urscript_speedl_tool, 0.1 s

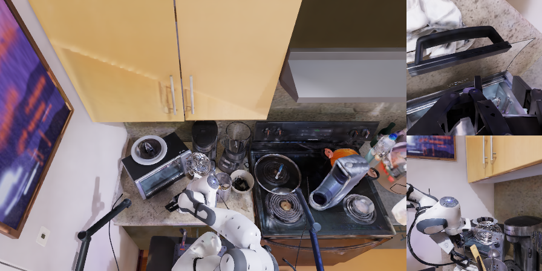R -143 1350 598, -55 82 13, -73 -40 -56, 37. Camera 1528, 0 79 61, 100 0 0

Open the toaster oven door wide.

speedl(in_tool([0.004, -0.002, 0.008, -0.01, -0.04, -0.03]), a=5)
rq_move(16)
